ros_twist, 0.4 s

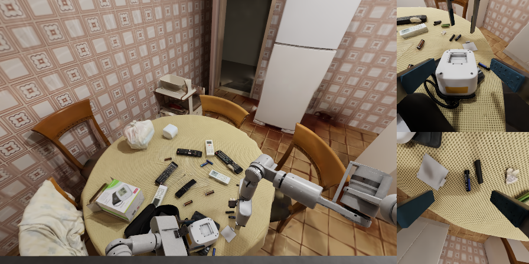R 393 -184 55, -3 2 -100, 97 -23 -3, 94. L 304 11 101, 32 -72 -62, -91 -40 0, 94. Base. Camera 56 -1 879, 75 0 -66, 0 -100 0

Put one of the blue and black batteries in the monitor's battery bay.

right_twist: {linear: {x: 0.002, y: 0.018, z: -0.037}, angular: {x: -0.03, y: -0.06, z: 0.23}}
right_gripper: {position: 0.094}
left_twist: {linear: {x: 0.000, y: 0.000, z: 0.000}, angular: {x: 0.00, y: 0.00, z: 0.00}}
left_gripper: {position: 0.094}
cmd_vel: {linear: {x: 0.000, y: 0.000}, angular: {z: 0.000}}
